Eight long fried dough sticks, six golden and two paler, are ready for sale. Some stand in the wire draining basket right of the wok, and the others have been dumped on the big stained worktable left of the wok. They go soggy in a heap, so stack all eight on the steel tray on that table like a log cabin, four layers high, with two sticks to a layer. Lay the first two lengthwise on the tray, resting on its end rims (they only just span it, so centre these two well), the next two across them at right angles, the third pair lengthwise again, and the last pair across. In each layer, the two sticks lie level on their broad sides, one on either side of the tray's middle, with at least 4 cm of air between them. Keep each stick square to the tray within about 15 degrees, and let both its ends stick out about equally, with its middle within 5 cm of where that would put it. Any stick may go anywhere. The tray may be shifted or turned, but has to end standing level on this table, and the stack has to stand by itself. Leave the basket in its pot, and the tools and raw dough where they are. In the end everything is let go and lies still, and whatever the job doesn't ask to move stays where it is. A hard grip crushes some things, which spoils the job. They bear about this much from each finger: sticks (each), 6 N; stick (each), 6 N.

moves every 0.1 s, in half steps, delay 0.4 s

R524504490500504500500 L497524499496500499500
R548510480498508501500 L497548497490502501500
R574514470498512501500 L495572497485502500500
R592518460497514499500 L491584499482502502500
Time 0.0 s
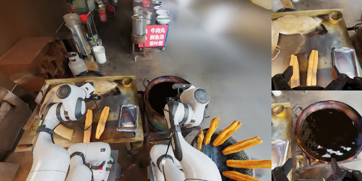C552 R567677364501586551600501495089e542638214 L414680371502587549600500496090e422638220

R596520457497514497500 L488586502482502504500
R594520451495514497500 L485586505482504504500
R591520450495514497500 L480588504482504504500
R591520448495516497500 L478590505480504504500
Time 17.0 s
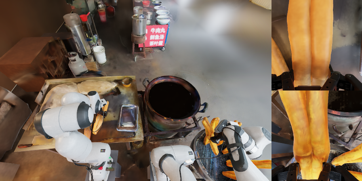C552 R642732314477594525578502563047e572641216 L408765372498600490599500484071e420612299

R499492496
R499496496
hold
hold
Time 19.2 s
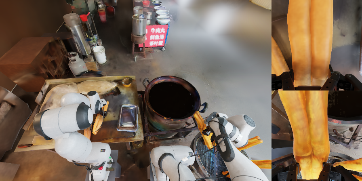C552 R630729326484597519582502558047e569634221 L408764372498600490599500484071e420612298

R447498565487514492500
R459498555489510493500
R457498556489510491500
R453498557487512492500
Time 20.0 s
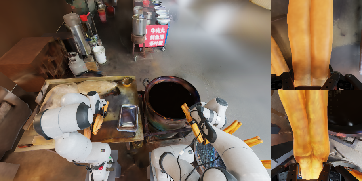C552 R613730342492600505587504550047e571624236 L408765371498600490599500484071e420612298

R450492566486514490500
R464490558491512490500
R462492558489510491500
R456492558489512491500
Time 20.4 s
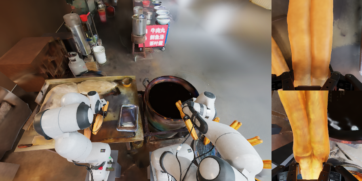C552 R603731350495600499589505546047e571620245 L408765372498600490599500484071e420612299

R447492563487514492500
R460490553489512491500
R456490552486510490500
R451490551486512490500
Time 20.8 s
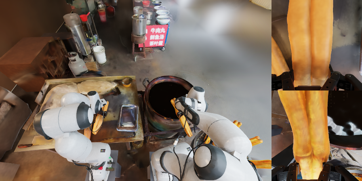C552 R594731357498600493591505541047e570616255 L408765372498600490599500484071e420612299

R440490555484514490500
R455488544487512492500
R451490545487510492500
R447492544487512492500
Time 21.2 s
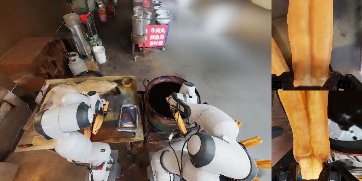C552 R585733364500599488593504536047e567613266 L408765372498600490599500484071e420612299

R435490546487514492500
R449488539489512491500
R445490538489512491500
R441492538489512491500
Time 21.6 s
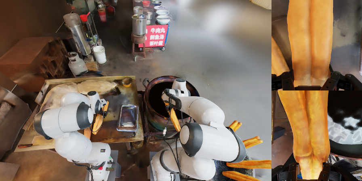C552 R575734370502598481595504532047e562611276 L408765372498600490599500484071e420612299

R430494539487514492500
R446490534489510493500
R443494531491510492500
R438496528491512492500
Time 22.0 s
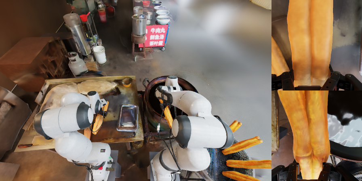C552 R564735374503597476596503527047e557611286 L408765372498600490599500484071e420612299

R426496525490514495500
R442492523492512494500
R440494521494512494500
R434496517494512494500
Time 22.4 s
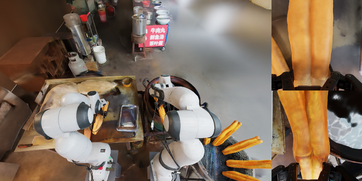C552 R554738377504595470598503522047e550612294 L408765372498600490599500484071e420612299

R423500514492514496500
R439494513494510495500
R437496512494510495500
R432498509494512495500
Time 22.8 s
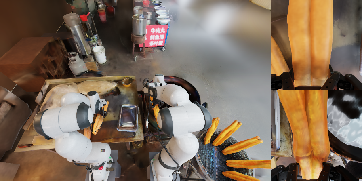C552 R543740379503594466599503517047e545614299 L408765372498600490599500484071e420612299

R423500508494514495500
R440496509496510495500
R436498510496510495500
R432500509494512495500
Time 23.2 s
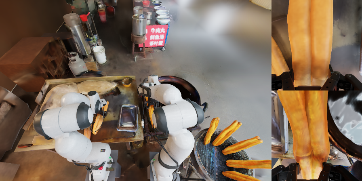C552 R531744379502593463599503512047e540616303 L408765372498600490599500484071e420612299

R421504508494514495500
R438498509494510495500e481512521
R436504510496510495500e480516523
R434510510495510497500
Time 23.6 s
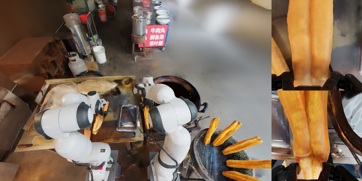C552 R520747378501592460600502507047e535617306 L408765372498600490599500484071e420612299

R428514512495512497500
R448508514497510497500
R450522516497510497500
R449532516499510496500
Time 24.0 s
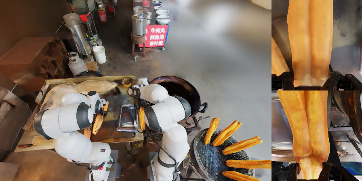C552 R509751377500590457600501502047e530620310 L408765372498600490599500484071e420612299

R445544518499510496500
R456534520501508496500
R469538522503506497500
R483536524505504496500
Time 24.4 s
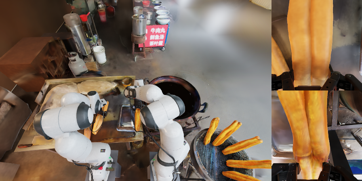C552 R499756375498589454600501498047e526623314 L408765372498600490599500484071e420612299

R491532524506504498500
R493526523
R493516523
R493510523
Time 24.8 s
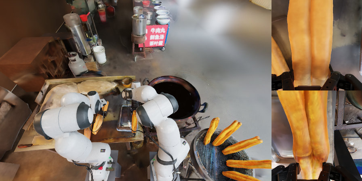C552 R493765374497588452600500495047e521628319 L408765372498600490599500484071e420612299

R493504525
R495502525
R495502525
R497502524
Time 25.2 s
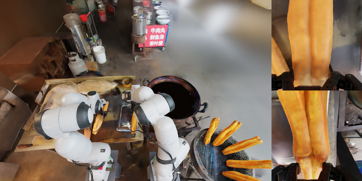C552 R493772374497588452600499493047e519631321 L408765372498600490599500484071e420612299

R497502524
R497496524
R497490524505496503500
R497488524505496503500
